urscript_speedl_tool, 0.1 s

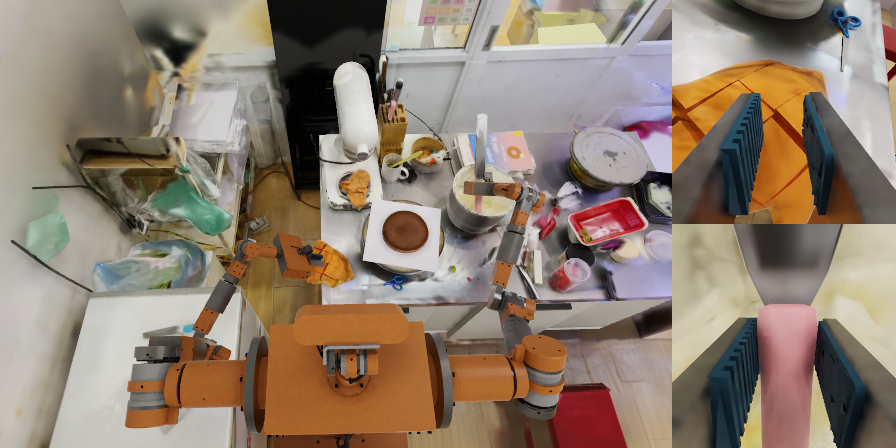R 523 1179 790, 3 81 59, 100 0 -4, 25. L -50 1280 548, 81 58 10, 29 -25 -92, 19. Camera 1368, 1 88 48, 100 -1 0

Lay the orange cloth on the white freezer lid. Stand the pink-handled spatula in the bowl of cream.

speedl(in_tool([-0.016, 0.002, 0.039, -0.02, 0.00, -0.01]), a=5) # right
rq_move(207) # right
speedl(in_tool([-0.046, -0.051, -0.085, -0.31, 0.31, -1.34]), a=5) # left
rq_move(145) # left
